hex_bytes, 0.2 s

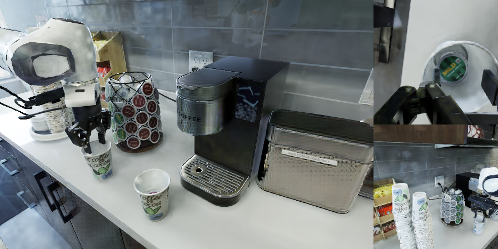R -288 355 526, -8 100 4, 44 0 90, 51. Camera 474, -1 48 88, 100 2 0

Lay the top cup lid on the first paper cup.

8088007D580080080068E
